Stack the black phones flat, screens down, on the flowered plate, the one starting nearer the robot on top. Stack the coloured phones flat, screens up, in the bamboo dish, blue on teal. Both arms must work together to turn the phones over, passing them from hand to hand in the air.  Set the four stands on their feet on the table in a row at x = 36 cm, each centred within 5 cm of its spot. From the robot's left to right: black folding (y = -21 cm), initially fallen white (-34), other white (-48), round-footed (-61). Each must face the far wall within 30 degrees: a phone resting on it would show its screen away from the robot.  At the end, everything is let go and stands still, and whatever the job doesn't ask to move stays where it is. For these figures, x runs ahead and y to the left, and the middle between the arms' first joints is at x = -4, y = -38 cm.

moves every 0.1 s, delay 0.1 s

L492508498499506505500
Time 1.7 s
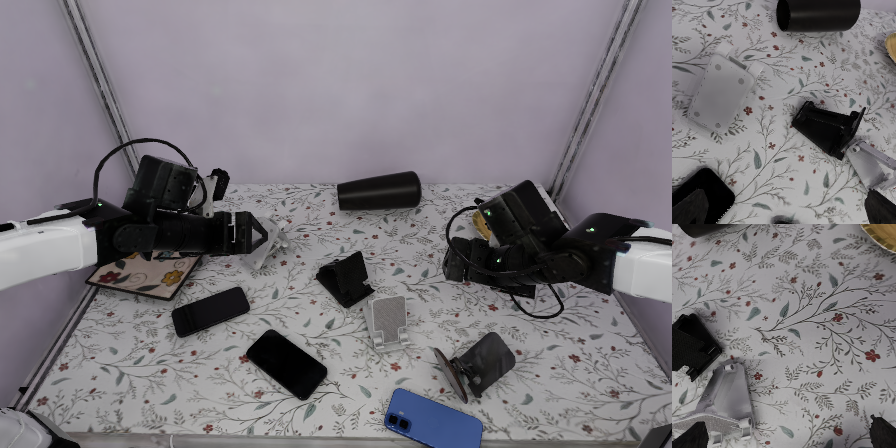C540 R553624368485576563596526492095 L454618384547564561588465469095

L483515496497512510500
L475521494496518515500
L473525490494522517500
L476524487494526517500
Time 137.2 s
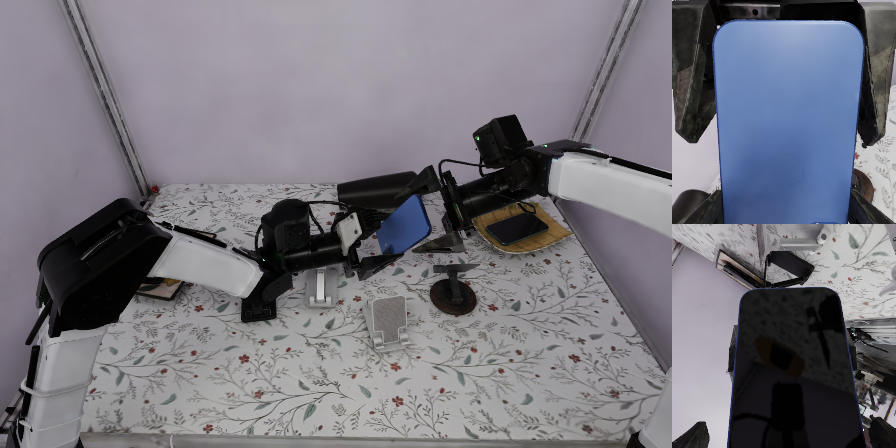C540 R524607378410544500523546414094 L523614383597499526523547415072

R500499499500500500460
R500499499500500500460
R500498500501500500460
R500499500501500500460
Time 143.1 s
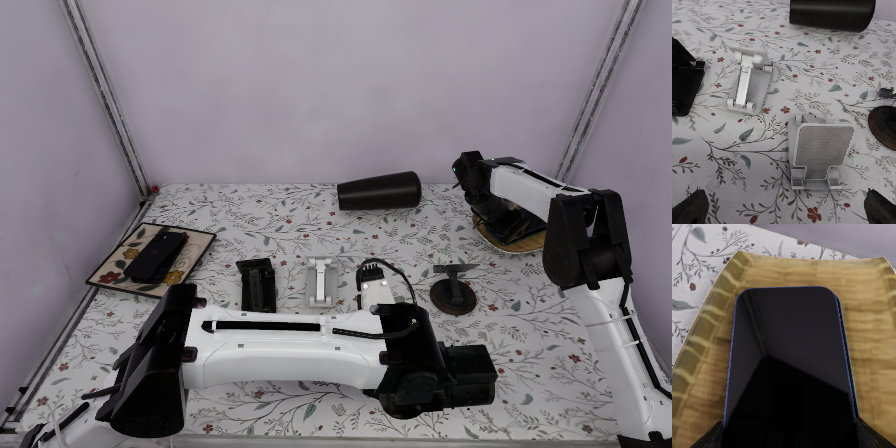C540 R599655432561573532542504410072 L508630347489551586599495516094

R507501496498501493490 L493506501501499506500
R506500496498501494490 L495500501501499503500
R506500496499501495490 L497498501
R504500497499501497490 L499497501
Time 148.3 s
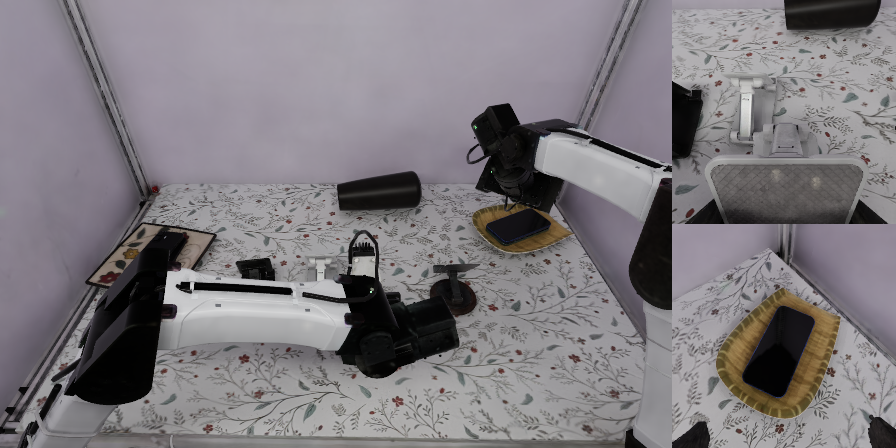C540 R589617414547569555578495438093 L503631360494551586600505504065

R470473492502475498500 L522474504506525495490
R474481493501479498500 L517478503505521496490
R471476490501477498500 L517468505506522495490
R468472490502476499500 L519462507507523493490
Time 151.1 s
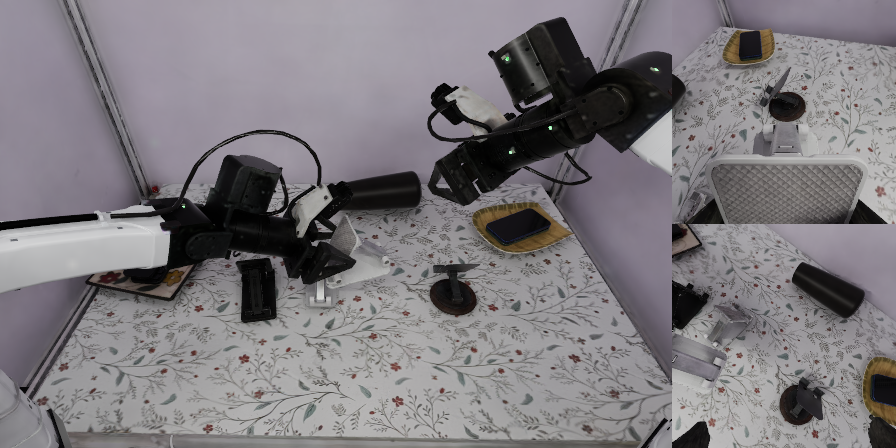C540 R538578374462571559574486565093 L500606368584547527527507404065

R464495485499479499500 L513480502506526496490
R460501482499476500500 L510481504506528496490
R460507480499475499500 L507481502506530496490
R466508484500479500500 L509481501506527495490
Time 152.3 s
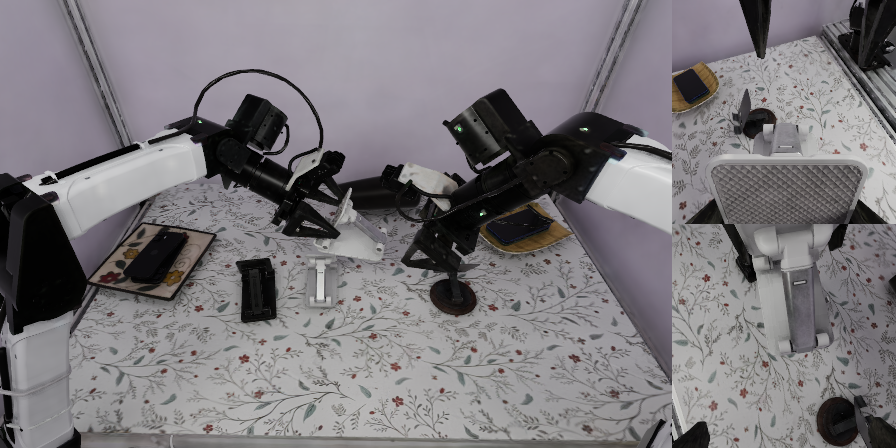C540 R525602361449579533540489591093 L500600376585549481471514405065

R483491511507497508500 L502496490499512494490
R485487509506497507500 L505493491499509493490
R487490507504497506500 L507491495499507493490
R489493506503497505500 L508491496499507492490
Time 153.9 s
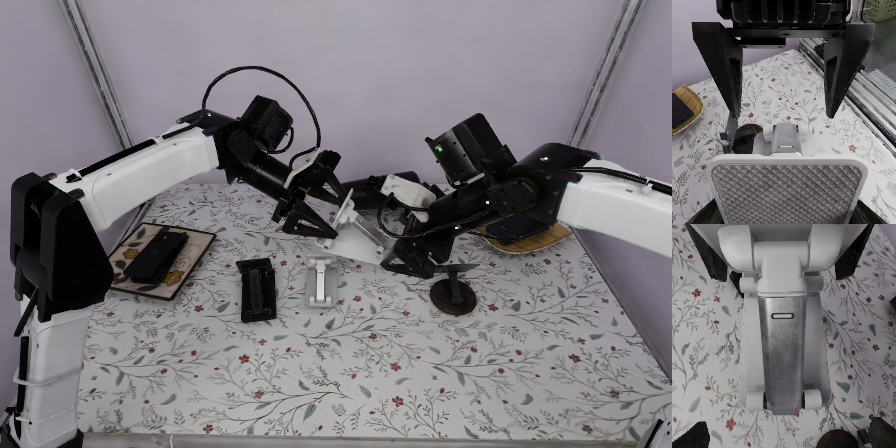C540 R517606367443574536539485591093 L500599374585543471461515409065

R484514508
R485515508
R485516508
R485516508
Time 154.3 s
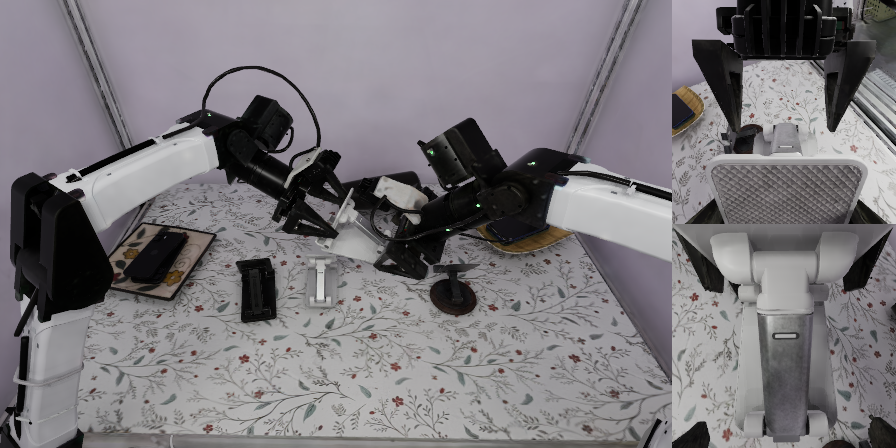C540 R515608368442573537539485591093 L500599374585543471461515409065

R487514507
R489512506
R491510505
R492509504
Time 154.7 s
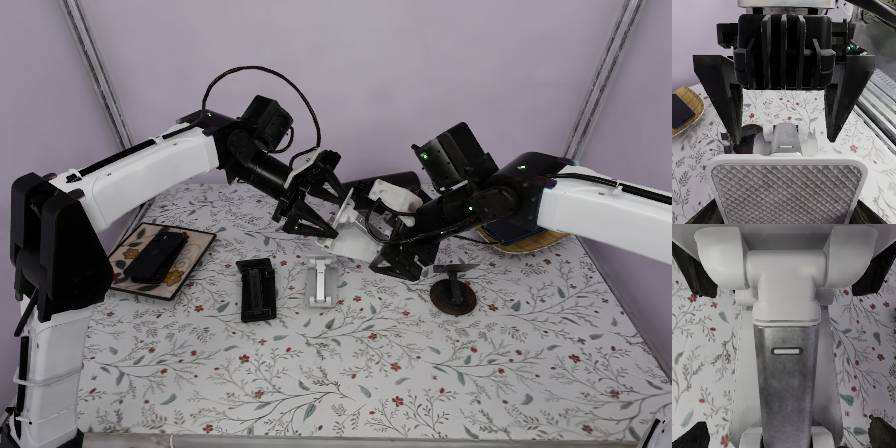C540 R513609369442573537538485591093 L500599374585543471461515409065

R492509504
R492509504
R493509503
R496506502
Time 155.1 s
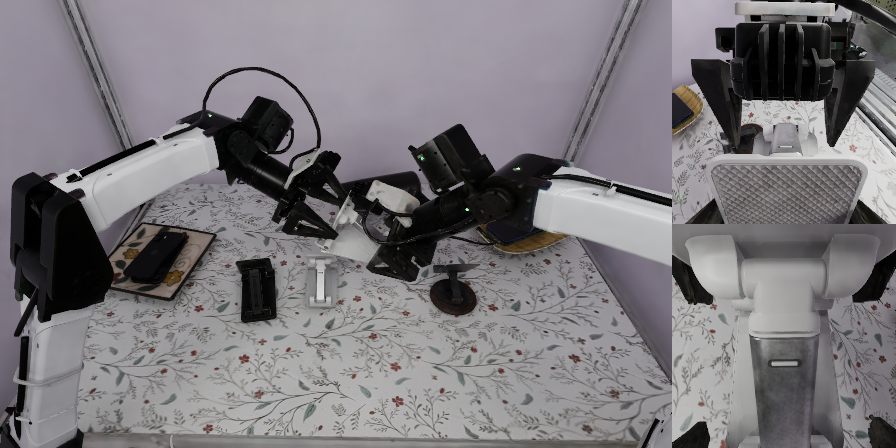C540 R512612370442573536539486591093 L500599374585543471461515409065

R498501501
R500498501
hold
hold
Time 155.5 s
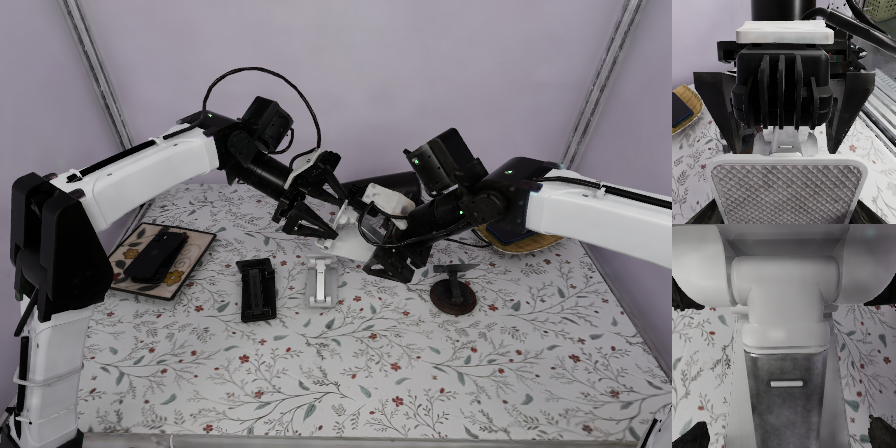C540 R511612370442573536539486591093 L500600374585544471462515409065

hold
R503496498
R505494497499499499500
R505494497
R505495497
R504494498
R503493499
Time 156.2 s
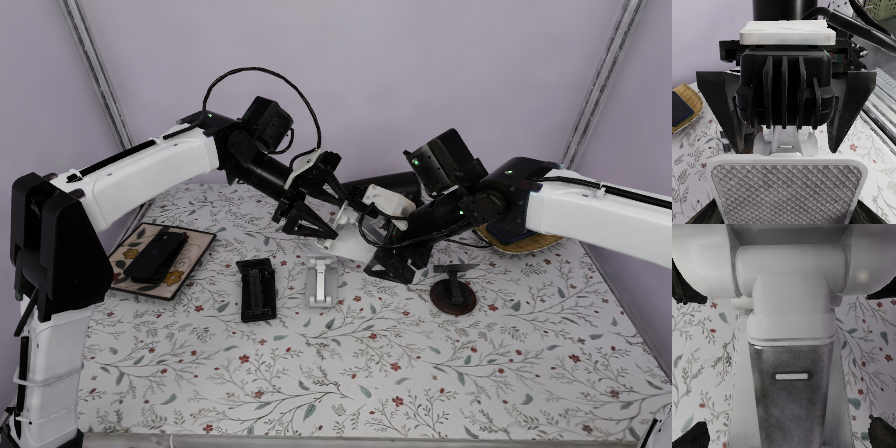C540 R512612370443574535539487591093 L500600374585544471462515409065

R503493499501499500460
R503493499501499500460
R502493499501499500460
R501493499501499501460
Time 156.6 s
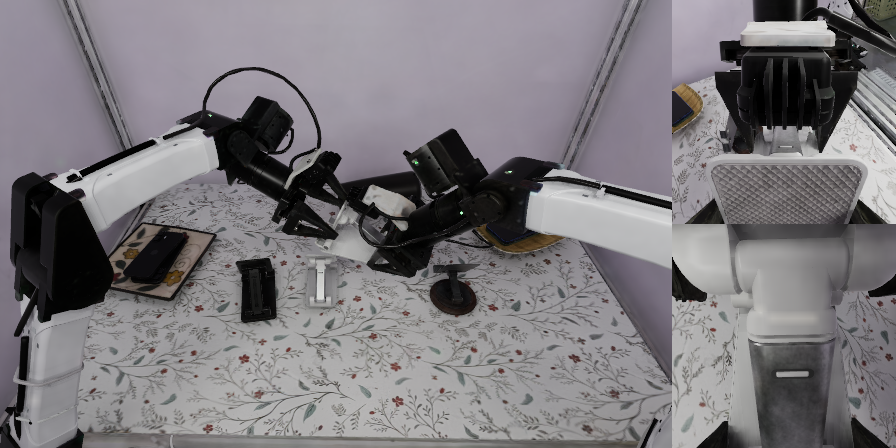C540 R512613370443574535539487591066 L500600374585544471462515409065

R501493499501499501460
R501493498501499501460
R500493498 L499499499500500500531
R500494498 L499499500500500500531
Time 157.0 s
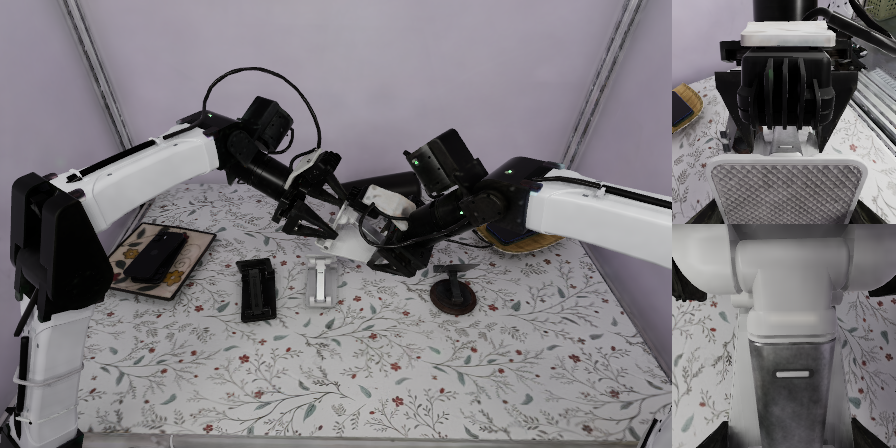C540 R512613370443574535539487591066 L500600374585544471462515409065

R500494498 L500499500500500500529
R497492501 L500501500
R496490503502500503490
R495492504502500503490
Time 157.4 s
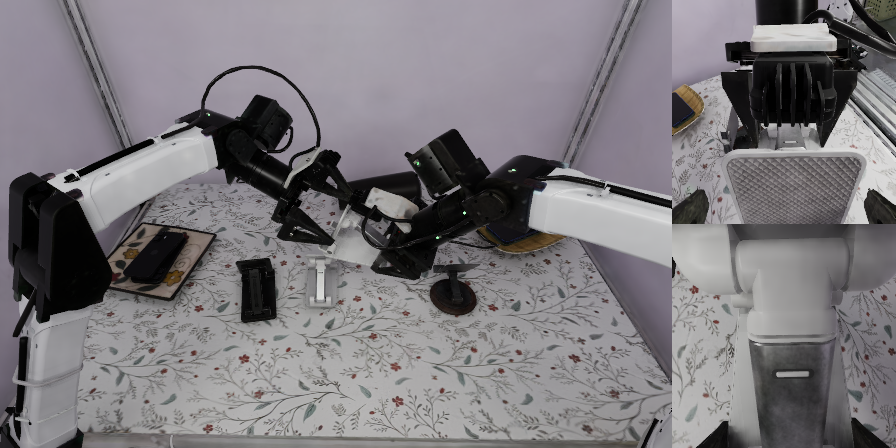C540 R513613368444576534538487592066 L500599374585544471462515409094

R495494504502500503490
R504501501501502502490 L494498502
R512508499501505502490 L487495504
R521516498500512503490 L476488507
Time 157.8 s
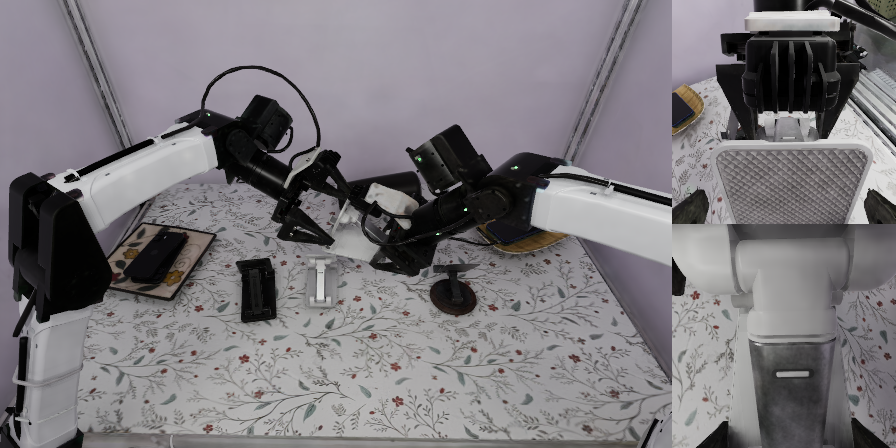C540 R513610368442573535538486591066 L500599374585544471462514409094

R529527499498520503490 L467481511
R527535507497527503490 L474482508
R524539516497531503490 L485492502
R517541524498533503490 L497506496496503501500
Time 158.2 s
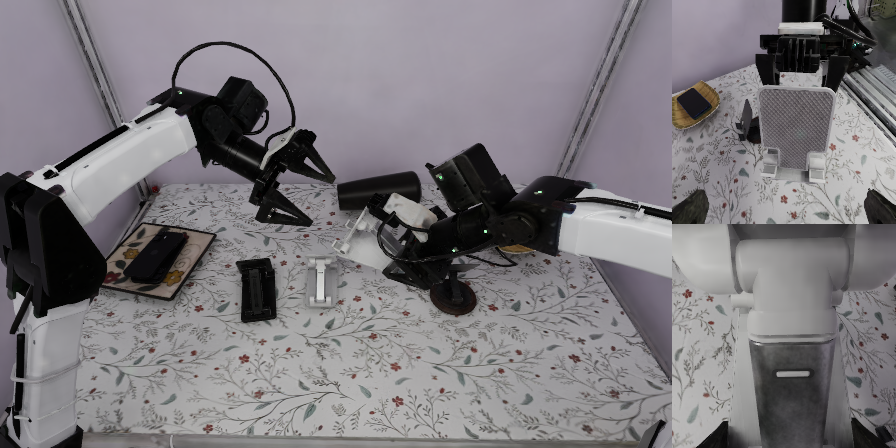C540 R520616366445572543552489585066 L490592379587544477466519408094

R514542527499534503490 L503510494495504501500
R509541529499534503490 L504509496496503500500
R505545528499534503490 L505508497497503500500
R503551527497534502490 L505507498497503500500
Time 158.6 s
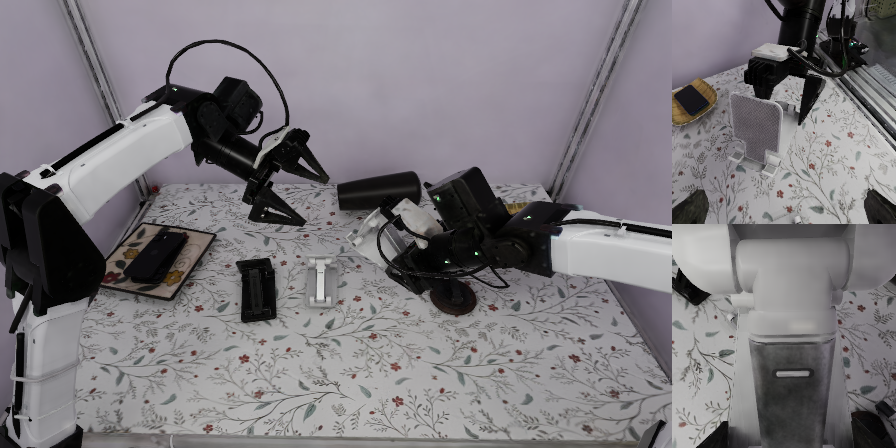C540 R522622373455570556573493568066 L490593377586545475464516408094

R505554525497535502490 L504505499498502500500
R506553524498535502490 L502502500
R507551523499536502490
R507550521499536502490 L499496500
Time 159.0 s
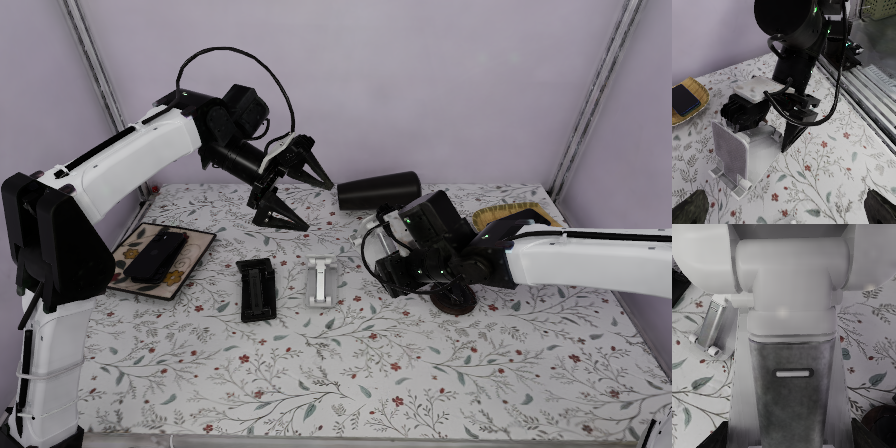C540 R520634379469571563589498546066 L491595377585545472462514408094

R508549520499536501490 L499497500
R507544519501536502490 L499497500
R506537518503535502490 L499497500
R508526513504528501490 L499497500
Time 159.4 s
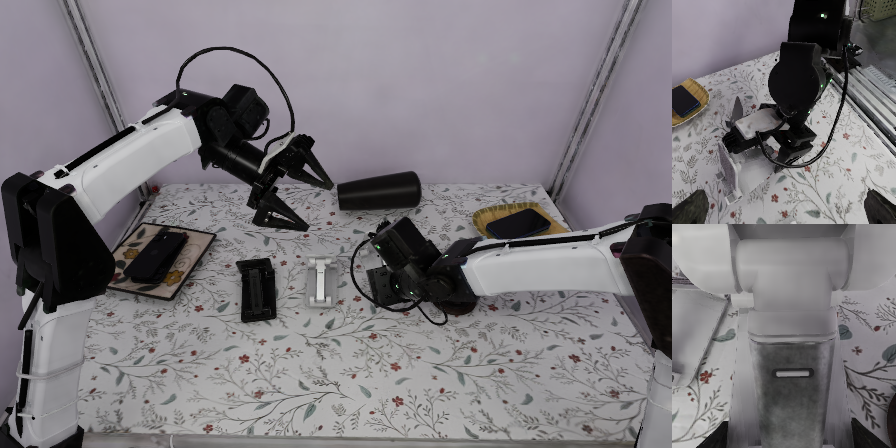C540 R520647382483573566597500524066 L491595377585544472462514408094

R510525509504521500490 L500497500
R513524506504516498490 L499497500
R513522505504512497490 L500497500
R512525503503510495490 L500498500
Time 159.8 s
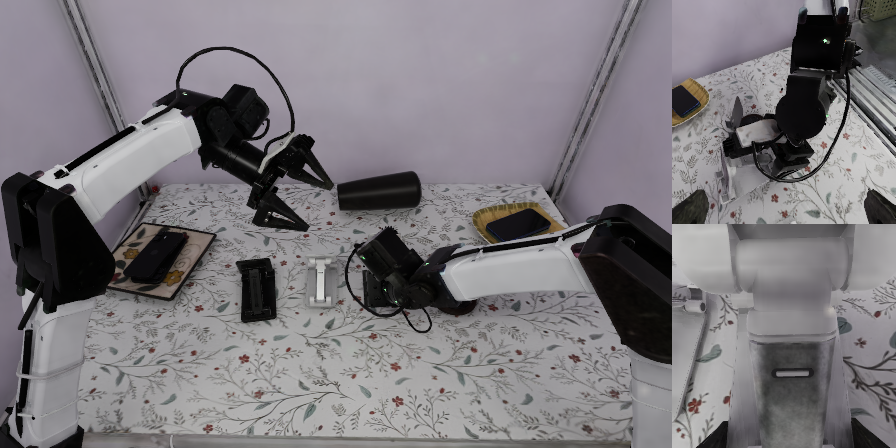C540 R519652385491572569600505508066 L491595377585544472462514408094

R513526502502508494490 L500497500
R513525501502507494490 L500498500
R514525500502507493490 L500498500
R514525499502507493490 L499498500
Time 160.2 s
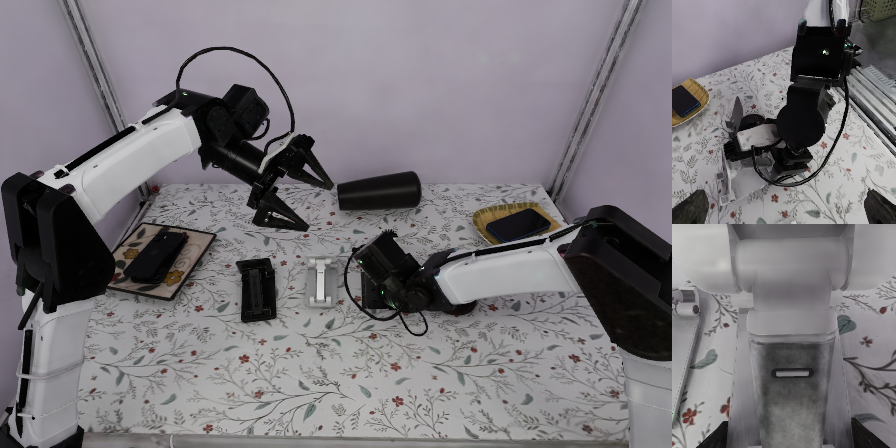C540 R518654385491572569600507506066 L491595377585544472462514408094

R515527499502507493490 L500498500
R516529498501507492490 L500498500
R517530497501507492490 L499498500
R518528497501507492490
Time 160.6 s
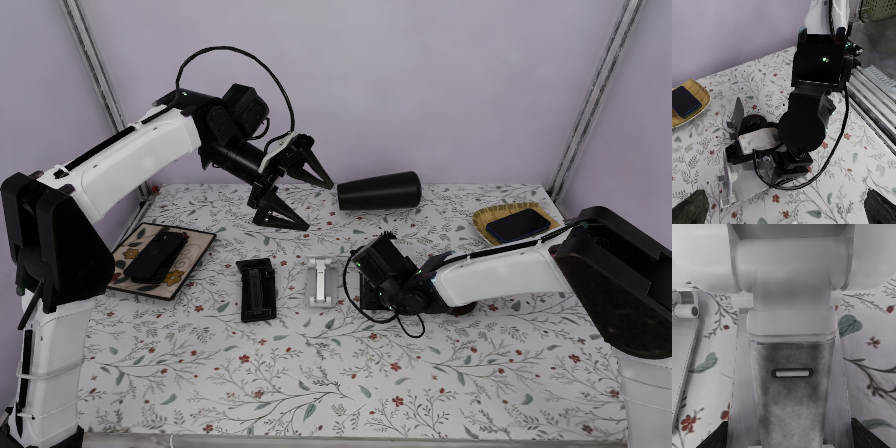C540 R518656386491571570600508505066 L491595377585544472462515409094

R518525496501506492490
R518523496501506491490
R519523495501506491490
R519524495500506491490
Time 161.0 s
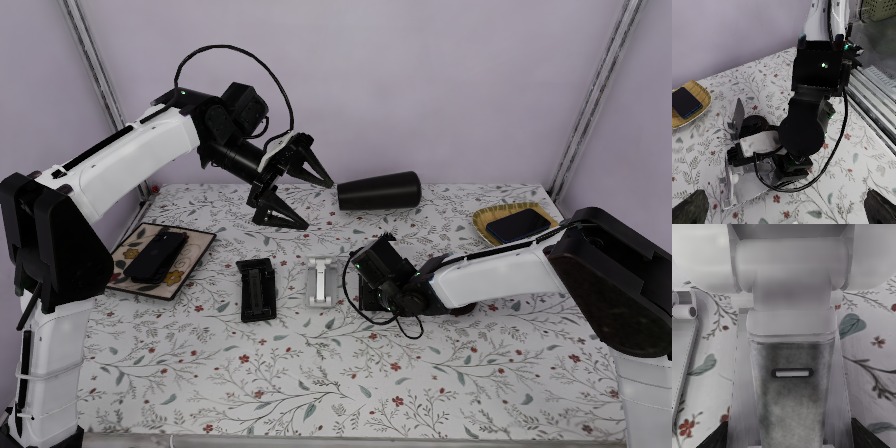C540 R517656386491571570600509504066 L491594377585544472462515409094

R519524495500506491490
R519522495500505491490
R515514496500504493490
R509503500502503496490
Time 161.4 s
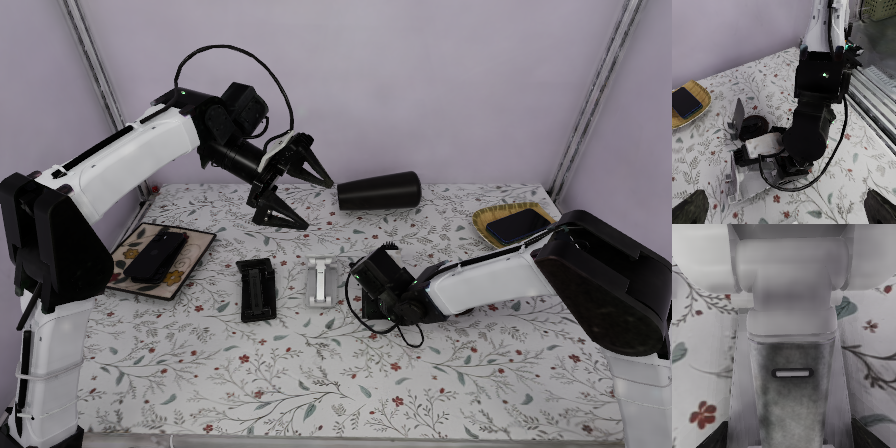C540 R521663385498572570600502501066 L491594377585544472462515409094

R504497502
R503498501
hold
hold
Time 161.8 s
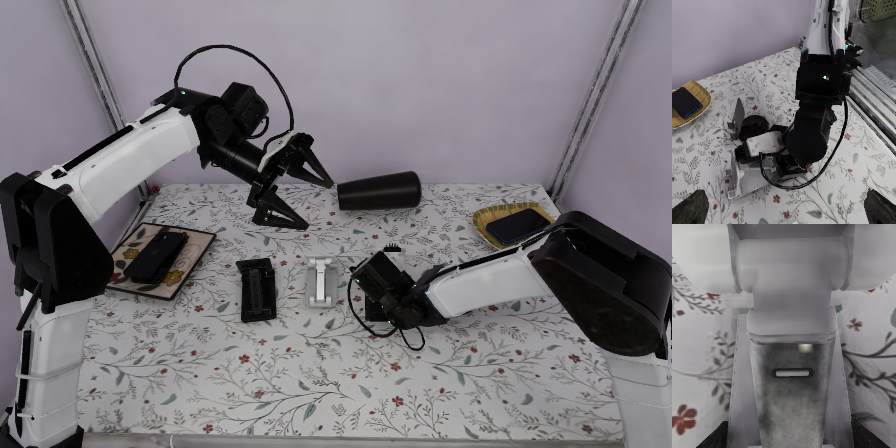C540 R522662385500570571600500499066 L491594377585544472462515409094

hold
hold
R499499500499499500529
R499499500499499500529
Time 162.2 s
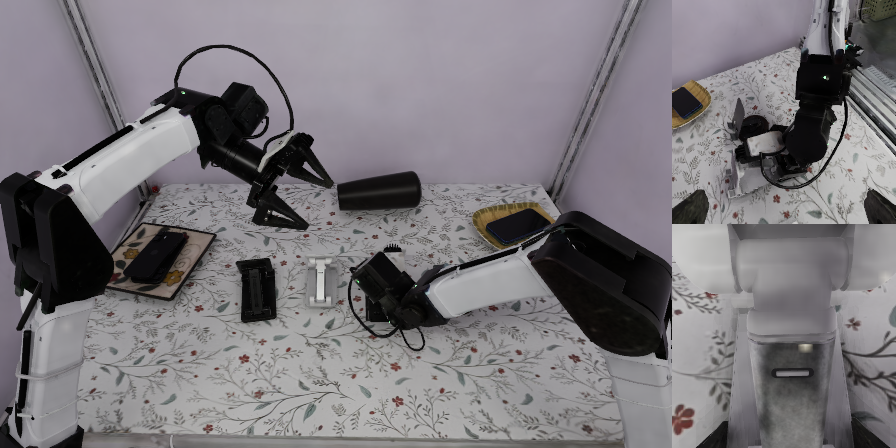C540 R522663385500570571600500499066 L491594377585544472462515409094

R499499500499499500528
hold
hold
hold
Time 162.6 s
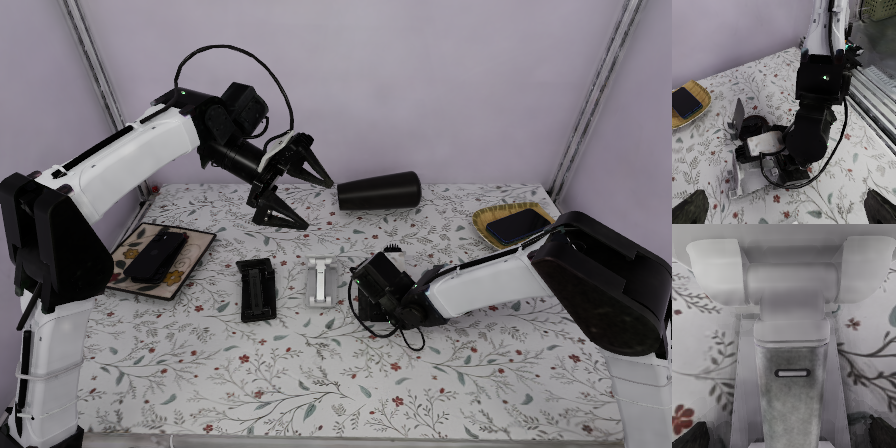C540 R523663385501570571600500499094 L491594377585544472462515409094

hold
R499491496
R499483492
R499467486
R498450481
R506437480500498501500
R515432483499497500500
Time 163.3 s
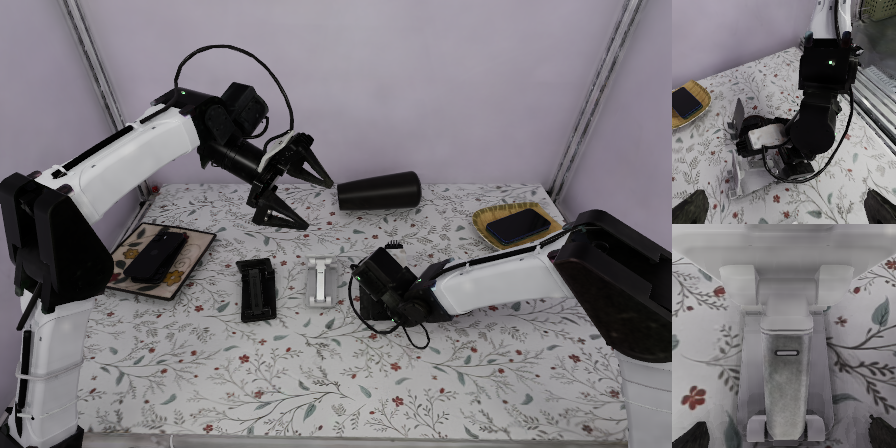C540 R523653380500571570600499501094 L491594377585544472462515409094

R529435490498497498500
R537440494497495496500
R545448499496494495500
R548453501495493494500
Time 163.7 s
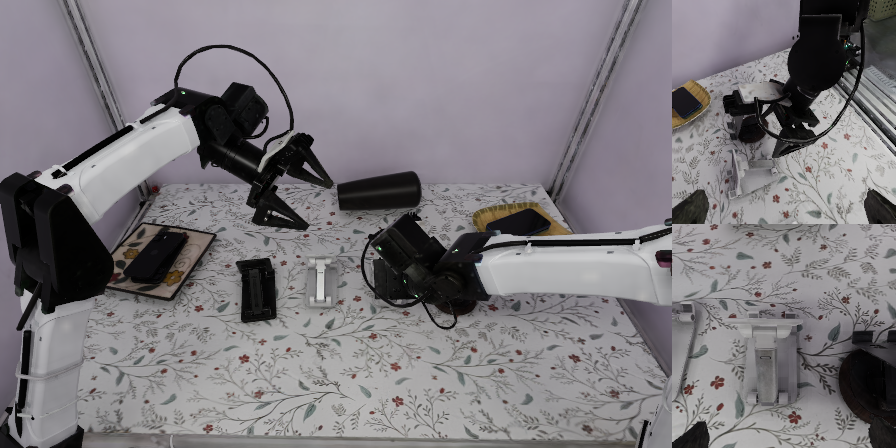C540 R530635378498570571600500503094 L491594377585544472462515409094

R549456502495491494500
R548459502494490494500
R546458502494489495500
R544456502495489496500
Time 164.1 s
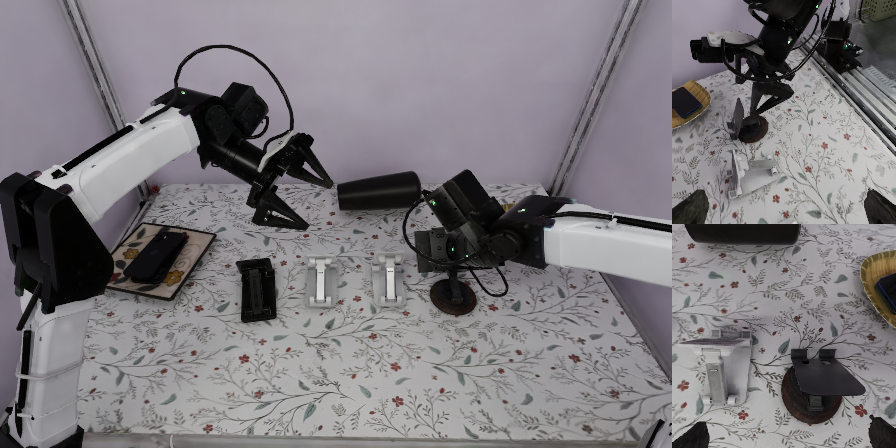C540 R549620381500572569600495506094 L491594377585544472462515409094

R527469499495490497500
R511483496496491498500
R497497494496492499500
R493502495496494499500
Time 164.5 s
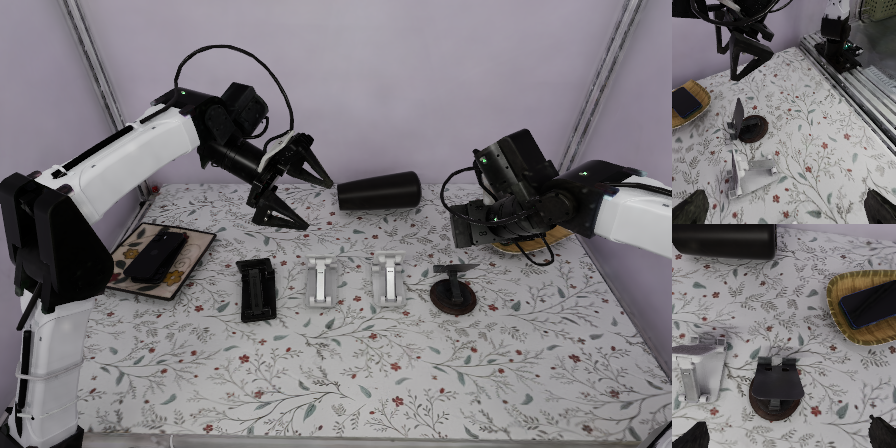C540 R558612382499574568599493510094 L491594377585544472462515409094

R494501497497495500500
R494500498498496501500
R494498499499497502500
R495497501
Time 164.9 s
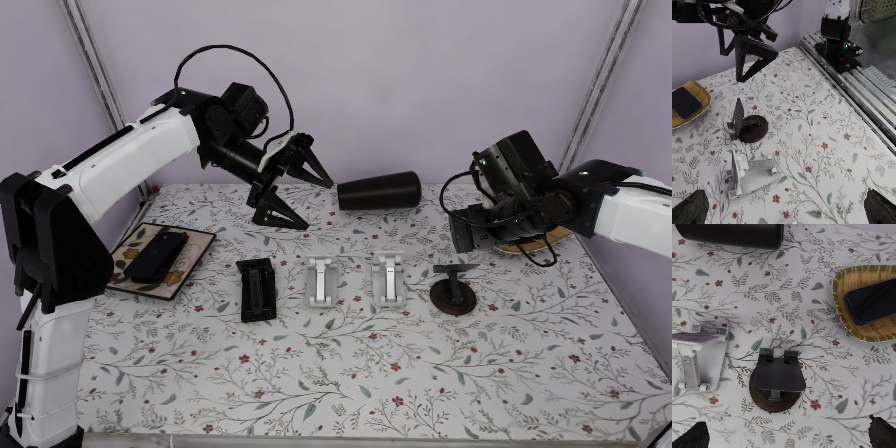C540 R557612380497575566599492513094 L491594377585544472462515409094

R497497501
R498499501
hold
hold
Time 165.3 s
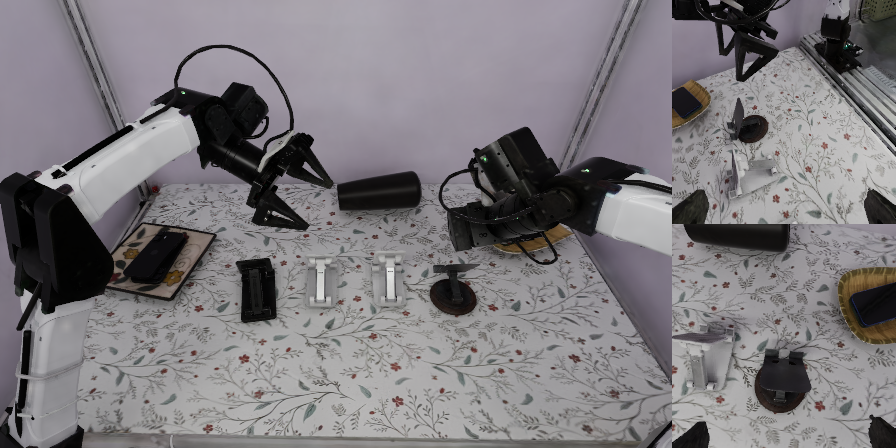C540 R556611381495575566599494514094 L491594377585544472462515409094

hold
hold
hold
hold
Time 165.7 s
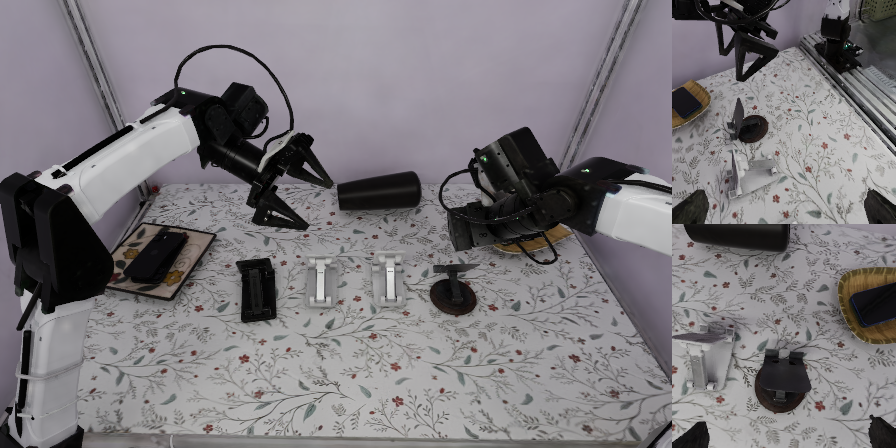C540 R556611381495575566599494514094 L491594377585544472462515409094

hold
hold
hold
hold
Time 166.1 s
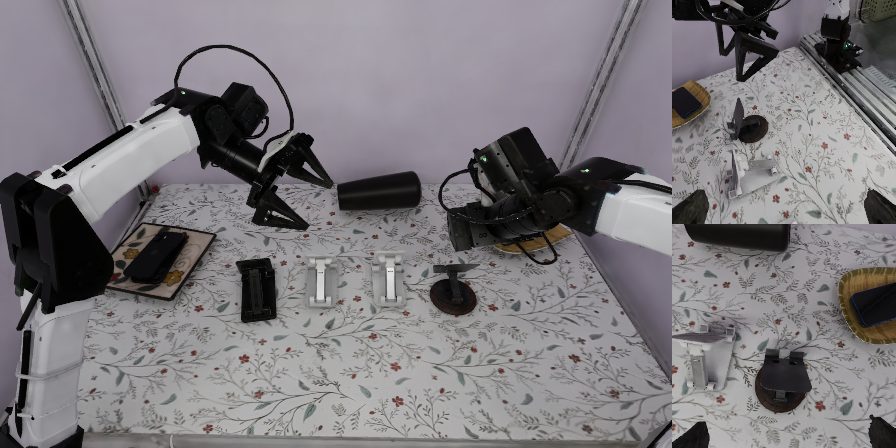C540 R556612381495575566599494515094 L491594377585544472462515409094

hold
hold
hold
hold
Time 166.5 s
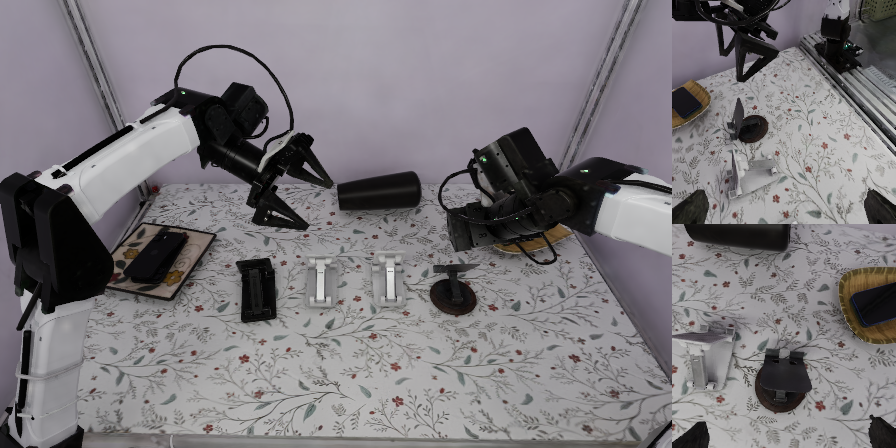C540 R556612381495575566599494515094 L491594377585544472462515409094

done
